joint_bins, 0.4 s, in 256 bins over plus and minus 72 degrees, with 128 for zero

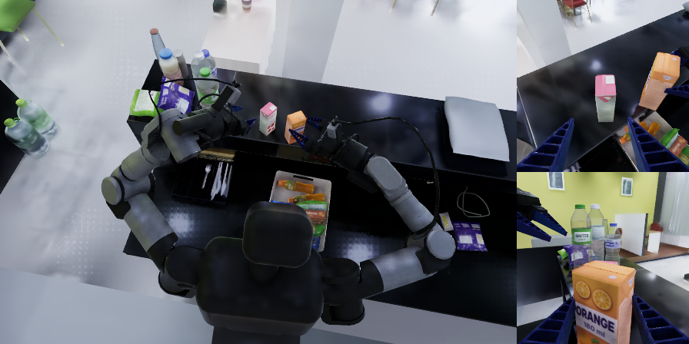R joints -57 -82 32 -110 20 -21 24, 477 -69 531, 47 88 8, 88 -47 3, 60. L joints -90 69 -19 -107 85 83 63, 460 88 582, 70 -54 -47, -61 -79 -1, 60. Camera -132 10 1352, 46 3 -89, 10 -100 2

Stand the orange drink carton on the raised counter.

125 135 130 138 130 123 126 114 128 128 128 128 128 128 128 149
